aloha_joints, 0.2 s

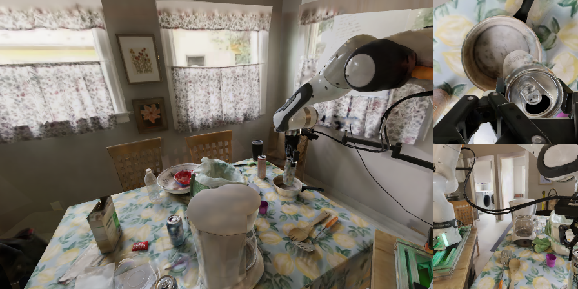R joints -20 31 -20 -103 11 133 -84, 507 -407 201, -2 -2 -100, -64 77 0, 57. Camera 228 477 663, 63 -69 -36, -75 -66 -7
[-0.355, 0.534, -0.345, -1.805, 0.188, 2.317, -1.461, 0.65]

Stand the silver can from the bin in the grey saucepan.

[-0.340, 0.575, -0.349, -1.779, 0.160, 2.325, -1.434, 0.64]
